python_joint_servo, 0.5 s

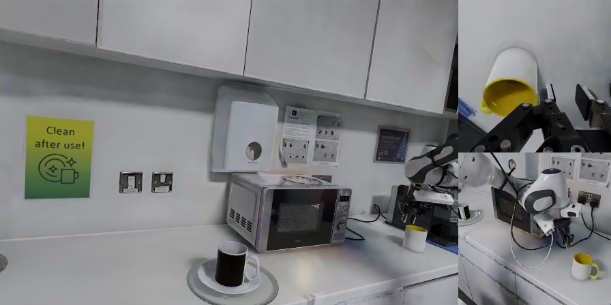R joints -6 1 -26 -122 1 138 3, 519 -324 144, 22 -15 -96, 58 82 1, 29. Camera -121 975 474, 86 -50 -10, -49 -87 11
arm.servo_j([-0.112, 0.019, -0.449, -2.130, 0.010, 2.416, 0.048])
arm.gripper.move(0.029)

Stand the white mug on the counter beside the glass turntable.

arm.servo_j([-0.139, 0.096, -0.465, -2.031, 0.056, 2.373, 0.009])
arm.gripper.move(0.030)
